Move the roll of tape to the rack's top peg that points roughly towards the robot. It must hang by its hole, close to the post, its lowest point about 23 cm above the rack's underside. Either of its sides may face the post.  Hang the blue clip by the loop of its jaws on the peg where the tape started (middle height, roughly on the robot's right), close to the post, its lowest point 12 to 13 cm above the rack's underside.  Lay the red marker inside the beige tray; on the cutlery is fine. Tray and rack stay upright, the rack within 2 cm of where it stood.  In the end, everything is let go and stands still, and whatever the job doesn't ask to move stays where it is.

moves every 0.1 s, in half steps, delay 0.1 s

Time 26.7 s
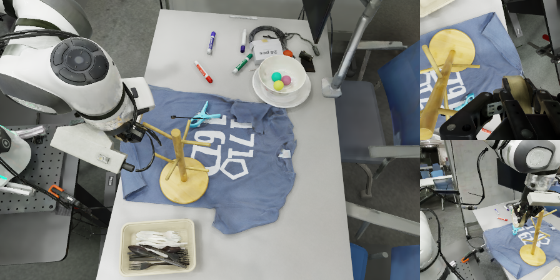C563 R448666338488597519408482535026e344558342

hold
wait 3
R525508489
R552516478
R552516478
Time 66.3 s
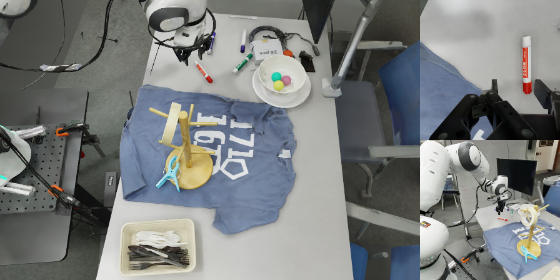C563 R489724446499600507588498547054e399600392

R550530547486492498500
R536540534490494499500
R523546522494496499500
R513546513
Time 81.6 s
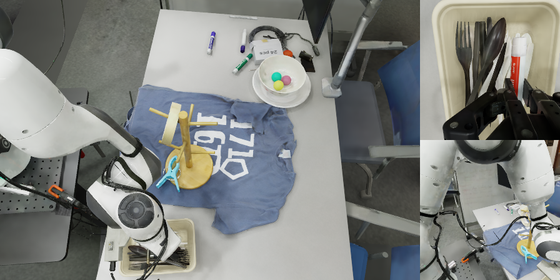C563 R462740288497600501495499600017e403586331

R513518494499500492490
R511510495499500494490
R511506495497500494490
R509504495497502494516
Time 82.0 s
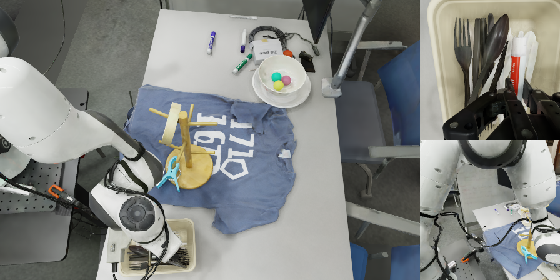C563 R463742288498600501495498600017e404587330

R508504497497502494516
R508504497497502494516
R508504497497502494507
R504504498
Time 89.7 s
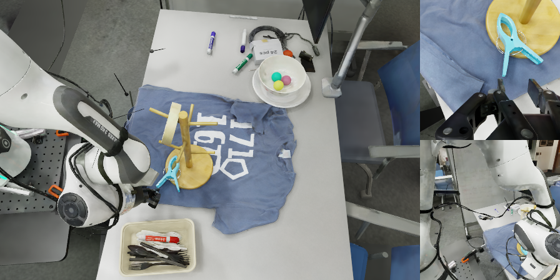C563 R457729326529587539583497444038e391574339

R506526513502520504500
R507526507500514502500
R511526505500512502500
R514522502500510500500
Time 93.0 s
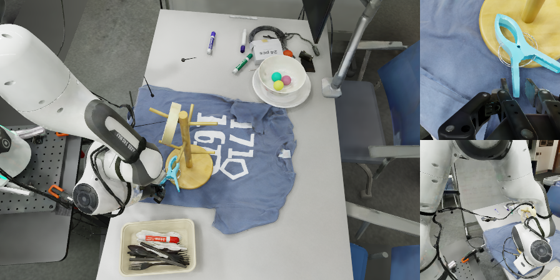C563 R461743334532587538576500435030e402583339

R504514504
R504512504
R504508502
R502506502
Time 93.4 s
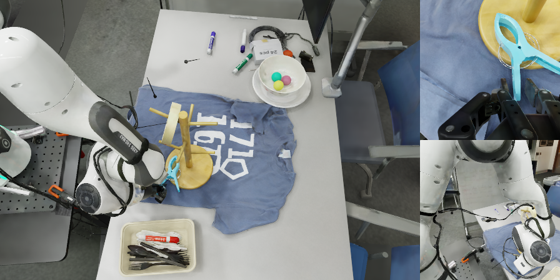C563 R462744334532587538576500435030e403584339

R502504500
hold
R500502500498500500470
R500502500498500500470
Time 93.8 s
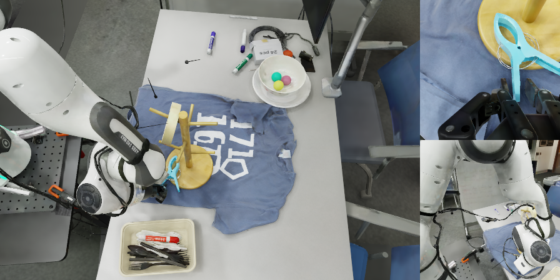C563 R462744334532587538576500435027e403584339

R498502502498500500474
R498502502500498500484
R498502502500498500493
R500502502500500500495
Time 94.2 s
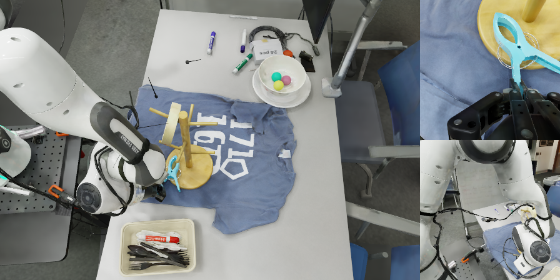C563 R462744334533587538576500435005e403584339

R500502500500500500495
R500502500500500500495
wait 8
R488476487
R479454474
R456432449
R434412433
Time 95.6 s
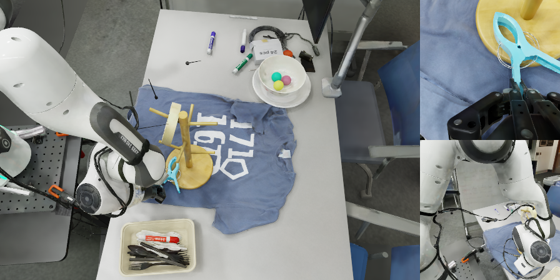C563 R461744330532588536576498436005e402583339

R419398429510502499495
R416390431520502498495
R430388450534502494495
R446390466545502493495
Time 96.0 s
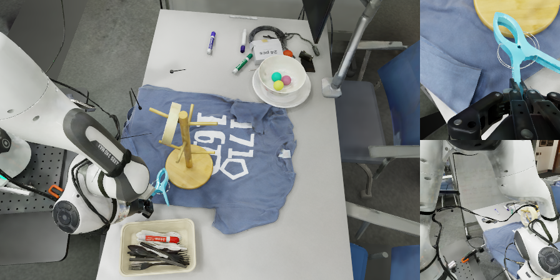C563 R452734317532587538577500436005e395577334

R466394482555504492495
R479398490560502493495
R495404493560502493495
R509408491560500495495
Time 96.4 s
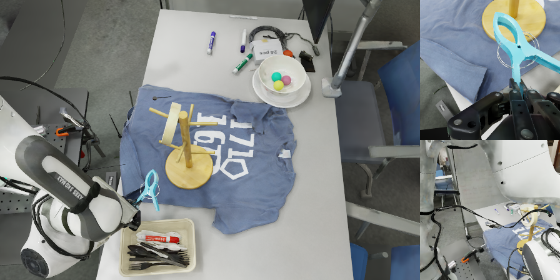C563 R449721313538572559577511437005e388574326

R519414490560500497495
R523422487560498497495
R522428485560496499495
R520432484560494499495
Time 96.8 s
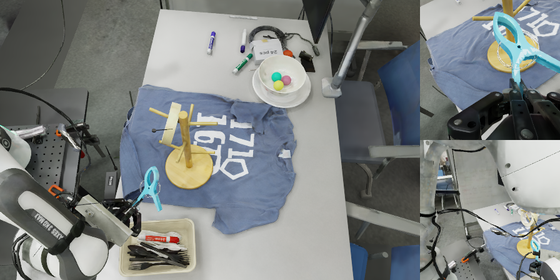C563 R454709311542551575578522441005e388578319

R524436485561494501495
R529438487561494501495
R540442494562492499495
R548444497562494499495
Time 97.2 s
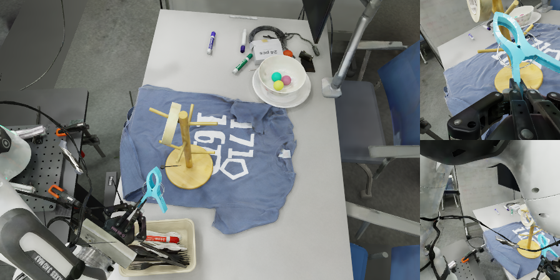C563 R458700309542527586580534450005e392586310

R556450500562494497495
R559456503560496497495
R540468501544496501495
R529478511534496502495
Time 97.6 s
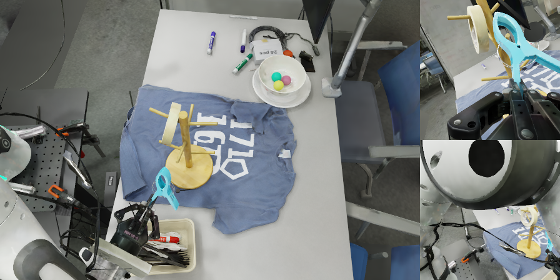C563 R467696310542504591581542460005e396596303

R522480516528496503495
R516476516525496503495
R512478517519496504495
R506480515515496504495
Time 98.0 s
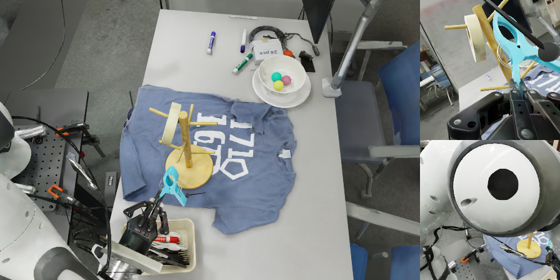C563 R470698314541496591582544464005e399602300

R501480512513498505495
R499480512511498505495
R499482512509498505495
R500484514509498505495
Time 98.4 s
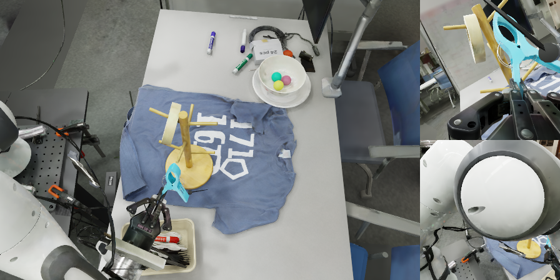C563 R471698316541495591582545466005e400603300

R500486516509498505495
R498486514507498505495
R497486510507500505495
R497484506507500505495
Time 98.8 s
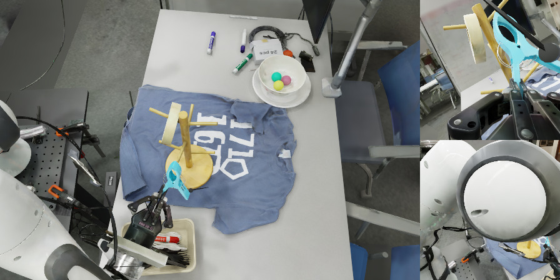C563 R472698317541493591583545466005e400604300

R496484504505500506495
R494482505505500506495
R494482505505500506495
R494482505505500506495
R494484503
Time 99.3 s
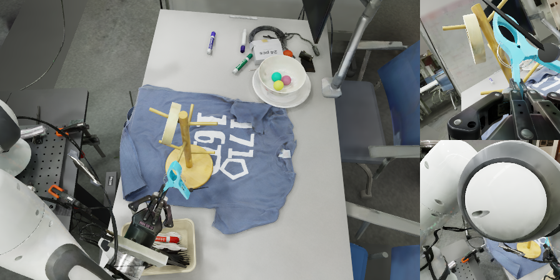C563 R472698318541493591582546467005e400604300

R494484501
R494486499
R494488497
R496494498
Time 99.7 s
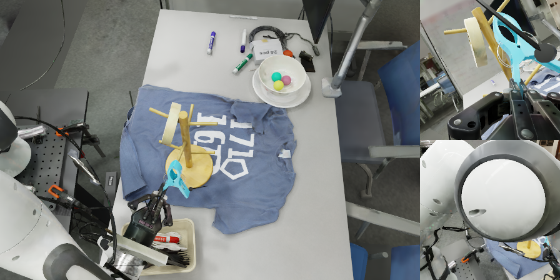C563 R472697318541492591581548467005e399603300

hold
R498504502
R498506504
R498506502
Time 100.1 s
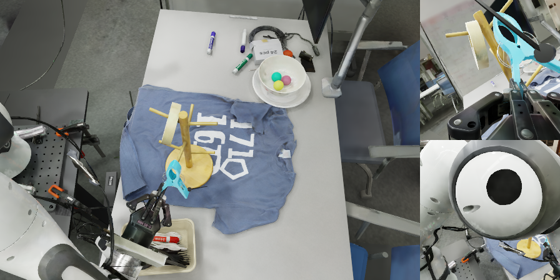C563 R471696318542492591581548467005e399602300

R498506500
R500506500
R500506500
R502506500
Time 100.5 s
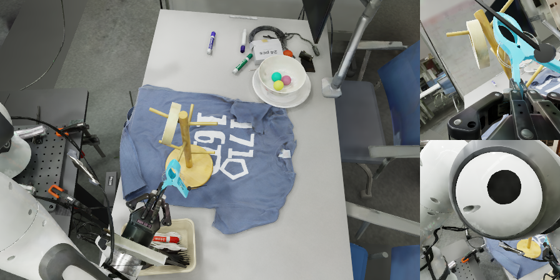C563 R471696318541492591581548467005e399602300

R502506498
R502504498
R502504500
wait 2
R503506506500500496495
R503508512
R504510514
R504512516
R502514518
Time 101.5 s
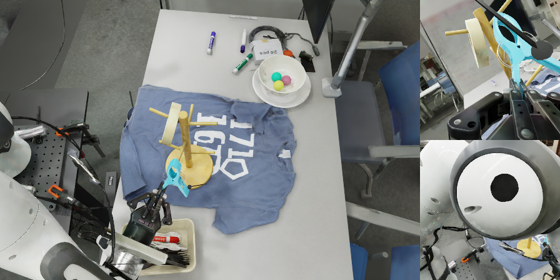C563 R471696319541492591581548468005e399602300

R502514518
R502514518
R502512520
R502512520
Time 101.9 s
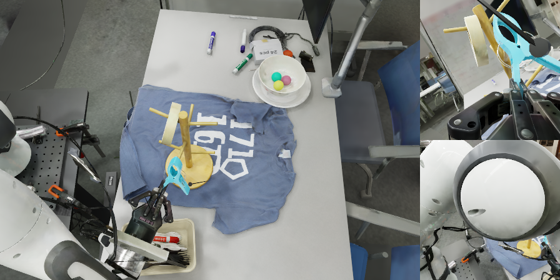C563 R472698321540492591582548468005e399603301

R502512520
R504512520
R504512520502504496495
R504510518502506496495
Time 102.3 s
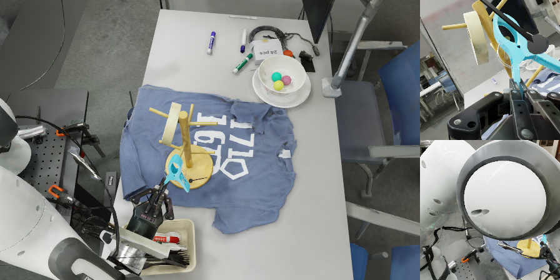C563 R472699323540492592582548469005e400603301

R506510517502506496495
R506510517500506496495
R510510517500506496495
R510510517500506496495
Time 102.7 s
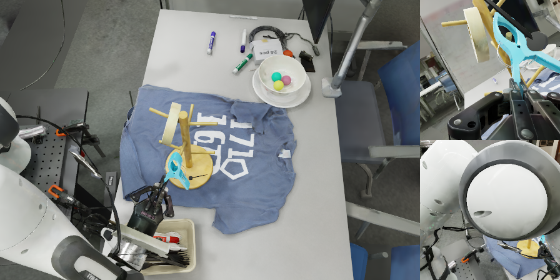C563 R472700325539492592582548469005e400603301

R510510519502506496495
R510508515502506498495
R509506509502506498495
R507504505502506498495
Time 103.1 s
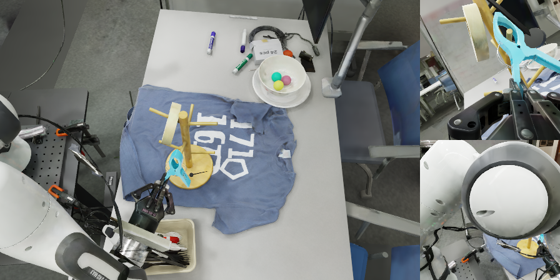C563 R472701327539492592582548469005e401603302

R506502503502506496495
R508502503502506496495
R508502503502506496495
R504504504500506498495
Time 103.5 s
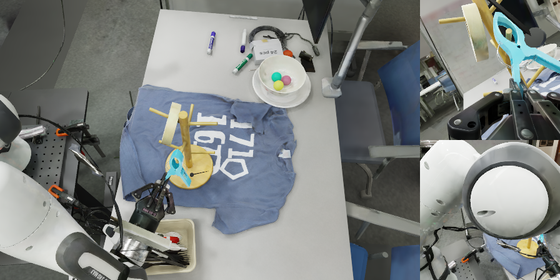C563 R473701327540492591582547468005e401604302

R502504504
hold
hold
hold
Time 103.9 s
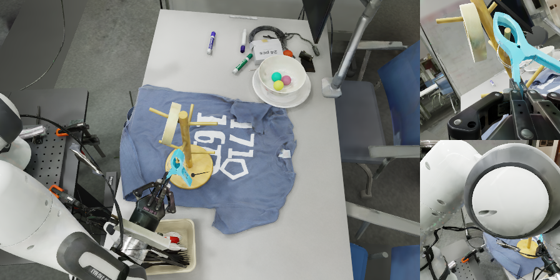C563 R473701328542491590582547467005e401604302

R500498496
hold
hold
hold
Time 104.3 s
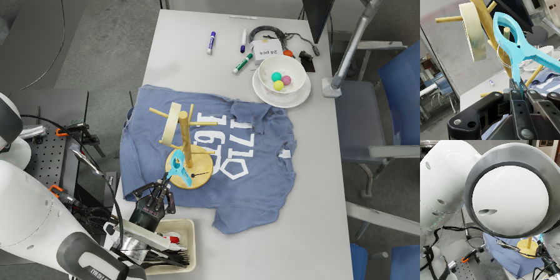C563 R473702327542492590582547466005e401604302

hold
R500496500
R500496500
R500496500
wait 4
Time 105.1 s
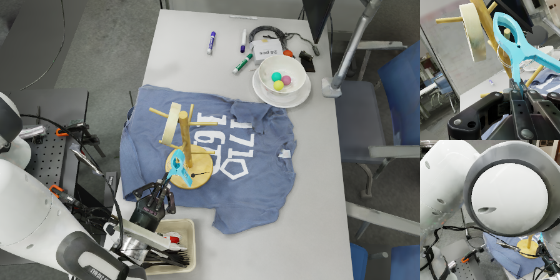C563 R473701327542492590582546466005e401603303

hold
R499502506
R499502510500498504495
R500506520
R503510526
R505514530
R508518531
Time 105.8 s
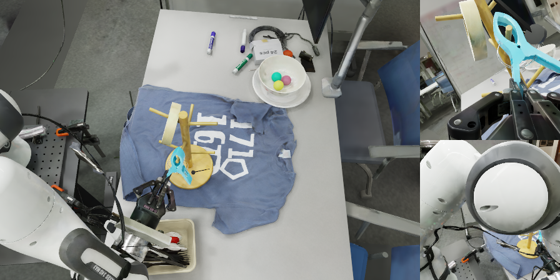C563 R473702330541493591582547467005e402603303

R510518531
R510520531
R509522529
R509522527
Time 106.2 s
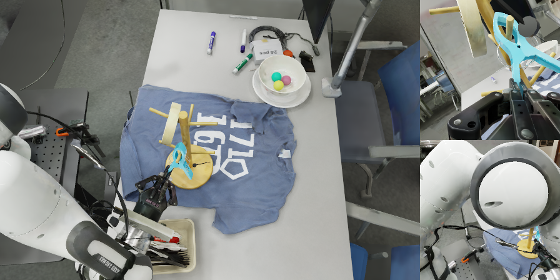C563 R474704334540494591581549467005e403603305

R508520519
R508522515
R508522513
R510524513
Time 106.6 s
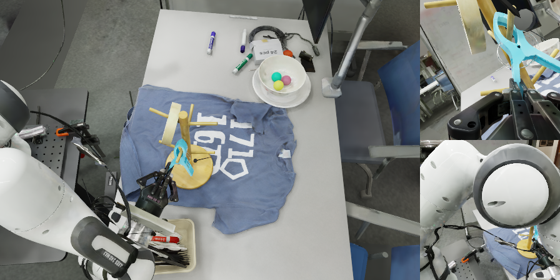C563 R474706337541494591581549467005e404604306

R509522509
R509524509
R509524509
R509522507
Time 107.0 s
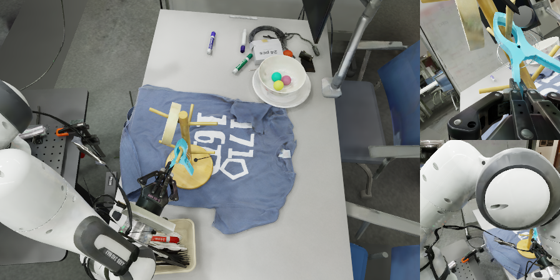C563 R474708338541494591581549467005e405605306

R509518505
R509516505
R510514503
R510512503
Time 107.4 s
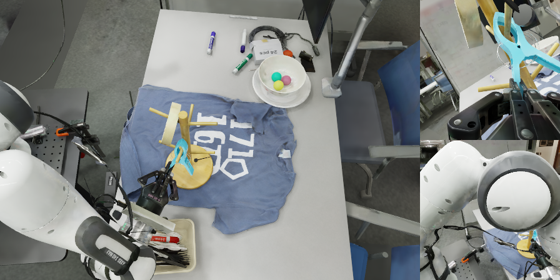C563 R474708338541494591581549467005e405606306

R508512501
R508508499
R506504495
R505500493
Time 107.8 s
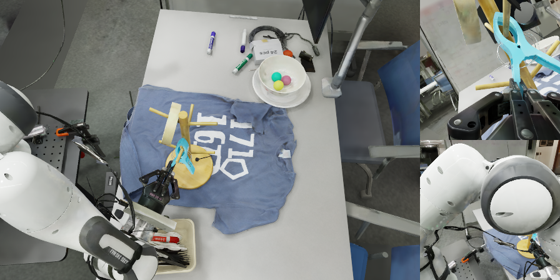C563 R475710339541493591581548467005e406607305

R503496494
R499494494
R498494498
R496496500
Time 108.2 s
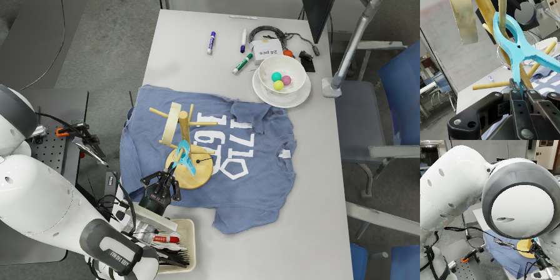C563 R476710338542493591581547466005e406608305

R496496502
R496496504
R496496502
R496496502
R496496502
R496496500
R496496500
R496496500
R496496500
R496496500
R496496500
R496496500
R496496500
R496496500502500500521
R498496500500500500521
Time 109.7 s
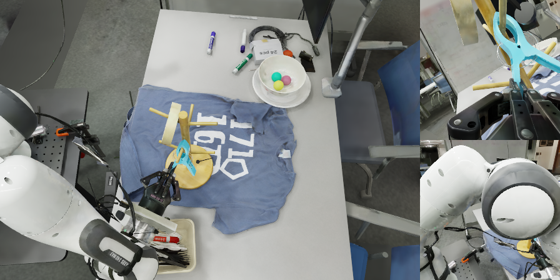C563 R475710339542492591581548467007e405608304

R498498500500500500519
R498498500500500500510
R500500498
hold
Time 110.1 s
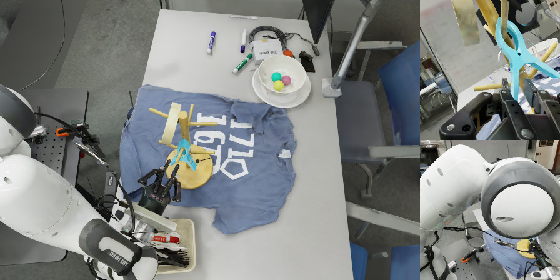C563 R475710339542492591581548467027e405608304

hold
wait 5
R495498470
R488494443
R489492435
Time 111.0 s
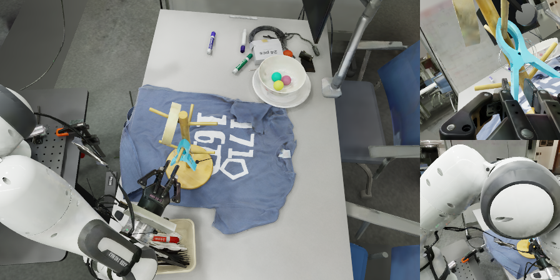C563 R474710337541492591581548467027e405608304

R484482431496496496500
R479474440493490493500
R469458471484480486500
R462446500475472479500
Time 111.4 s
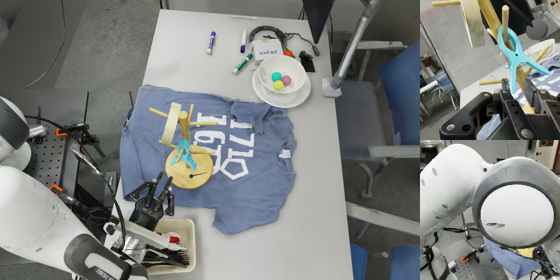C563 R469706327539493592583546468027e402605301

R456436523469466473500
R454432537464464468500
R447430546462464468500
R443432549462464466500
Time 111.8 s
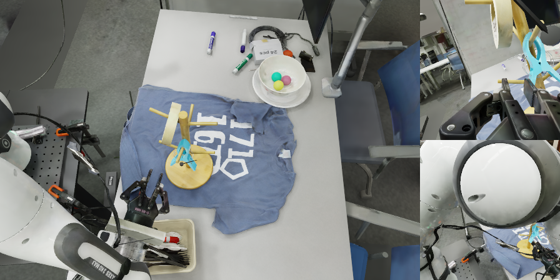C563 R463697329521503598592532479027e398597305

R443434549462466466500
R445438546462468466500
R451440544460468466500
R453440544460468464500
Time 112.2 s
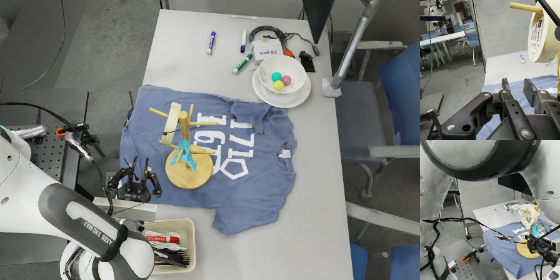C563 R454686335504516599598517493027e393584314

R459438543460468464500
R465436542460466462500
R471434544460466462506
R477434543460466462506
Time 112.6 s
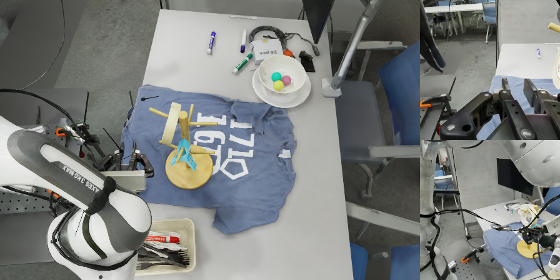C563 R449677339492530595600505507028e385574322

R483432544461466462508
R487432544461466462500
R493430543463464462506
R499428542463464462500
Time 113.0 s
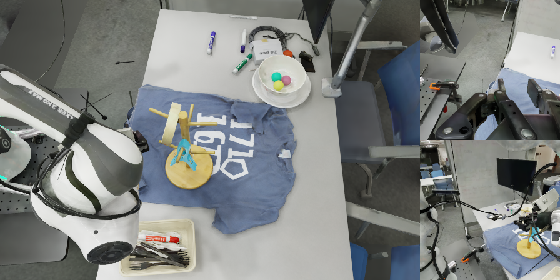C563 R445664345480550584596493527038e372564333

R506430540463464460506
R512434537463464460500
R522442534463462462506
R529446529465462462500
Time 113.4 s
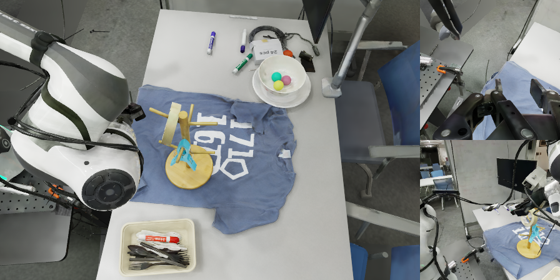C563 R444652350475567570588486545045e360560341

R543454523466460464505
R556460518468460463500
R570468512468460463500
R580476509468458463500
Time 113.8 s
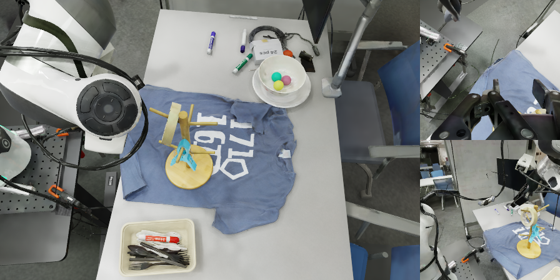C563 R447646353475581553576483562050e354558345

R589484506468458463500
R597490503470456465500
R605498500470456465500
R614506497470456467500
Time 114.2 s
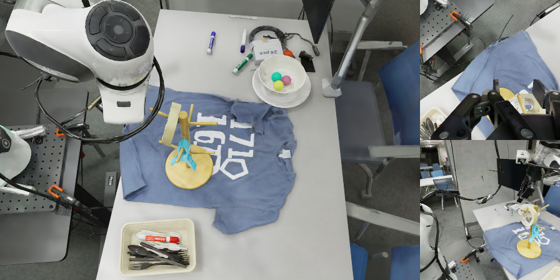C563 R456644352480592533562486577050e355558347

R622514496470454469500
R628518496470454469500
R627520498473456471500
R617518501477458474500
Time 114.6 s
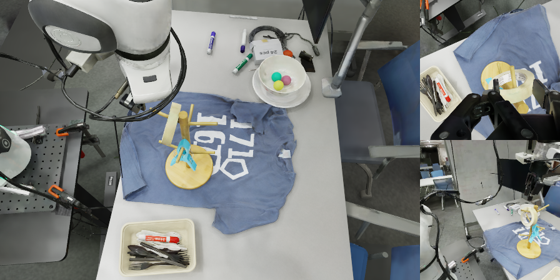C563 R470645349489598514545493589050e359559347

R601514505481464478500
R583518507486470483500
R568522510492476487500
R554526512495480491500
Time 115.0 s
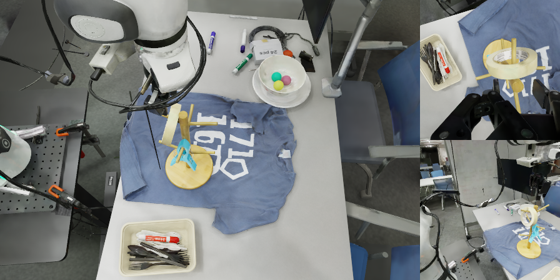C563 R478648348495600503535499594050e363560348

R548526515497482492500
R544524515497484492500
R540524516499484492500
R538522516499486492500
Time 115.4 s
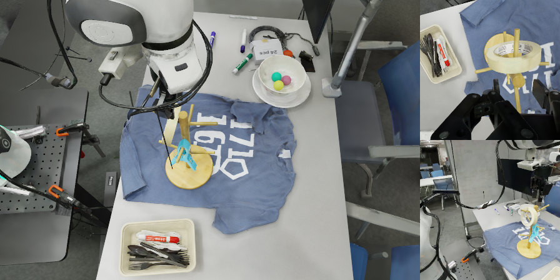C563 R481651347497600501532500595050e365561347

R536524516499486492500
R532520516499486494500
R526516519499486494500
R524512519502488496500
